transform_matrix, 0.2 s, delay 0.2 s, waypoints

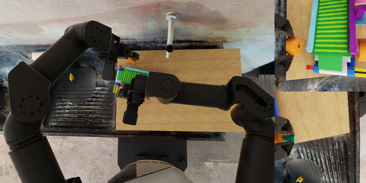R 351 137 92, -3 41 -91, 19 90 40, 16. L 547 95 92, 10 -27 -96, 21 95 -24, 44. Camera 281 -5 890, 12 9 -99, 1 -100 -9
right matrix: -0.981 0.189 -0.034 0.351 0.159 0.899 0.408 0.137 0.108 0.395 -0.912 0.092; gripper: 0.016
left matrix: -0.972 0.210 0.105 0.547 0.176 0.948 -0.267 0.095 -0.155 -0.241 -0.958 0.092; gripper: 0.044

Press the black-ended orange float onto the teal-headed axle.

right matrix: -0.982 0.187 -0.032 0.356 0.158 0.899 0.408 0.137 0.105 0.395 -0.913 0.092; gripper: 0.000
left matrix: -0.972 0.210 0.105 0.547 0.176 0.948 -0.267 0.095 -0.155 -0.241 -0.958 0.091; gripper: 0.000
